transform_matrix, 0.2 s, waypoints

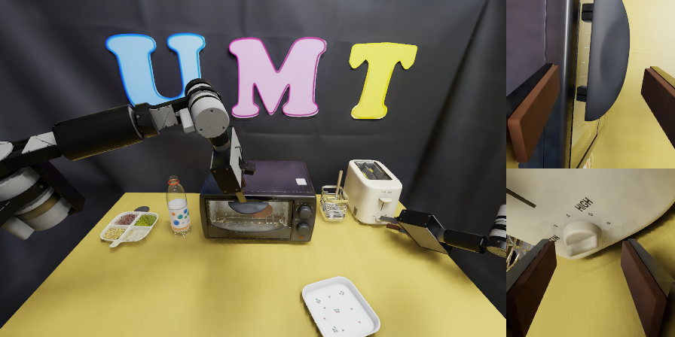R 769 -455 46, 82 40 -41, -2 -70 -72, 36. L 674 30 235, 32 -23 -92, -95 -1 -33, 45. Base. Camera 122 2 582, 89 0 -45, 0 -100 0
right matrix: 0.570 -0.019 0.821 0.769 -0.598 -0.695 0.399 -0.455 0.563 -0.718 -0.408 0.046; gripper: 0.036
left matrix: -0.064 -0.945 0.320 0.674 -0.973 -0.013 -0.232 0.030 0.223 -0.326 -0.918 0.235; gripper: 0.045
base: 0.000 0.000 0.000

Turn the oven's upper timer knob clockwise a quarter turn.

right matrix: 0.581 -0.060 0.812 0.746 -0.544 -0.771 0.332 -0.448 0.606 -0.634 -0.481 0.058; gripper: 0.037
left matrix: 0.040 -0.935 0.353 0.675 -0.956 -0.139 -0.259 0.054 0.291 -0.327 -0.899 0.249
